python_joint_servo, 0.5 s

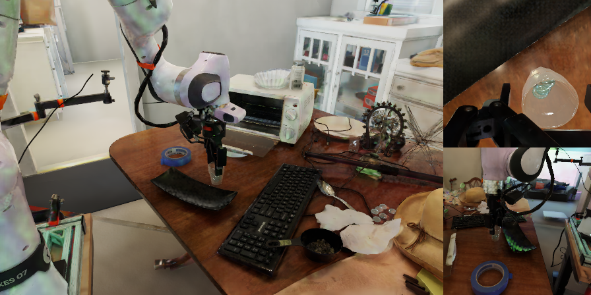R joints 25 20 5 -127 -4 147 33, 469 273 57, -3 -1 -100, 0 100 -1, 74. Camera 226 -481 542, 30 84 -46, 94 -34 -1
arm.servo_j([0.434, 0.349, 0.089, -2.224, -0.073, 2.565, 0.570])
arm.gripper.move(0.074)

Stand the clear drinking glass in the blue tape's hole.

arm.servo_j([0.439, 0.360, 0.079, -2.229, -0.087, 2.607, 0.579])
arm.gripper.move(0.062)
